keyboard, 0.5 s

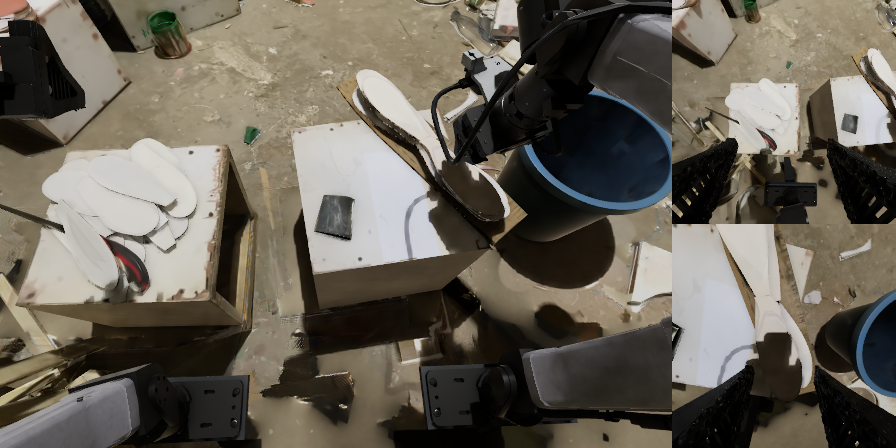R 227 434 315, -4 97 23, 93 -5 37, 63. L -276 238 220, -1 88 47, 100 -2 5, 94. Camera 545, 1 92 39, 100 -2 0

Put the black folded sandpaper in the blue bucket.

R> a50 r1 s18 k1 q14 l1 x1
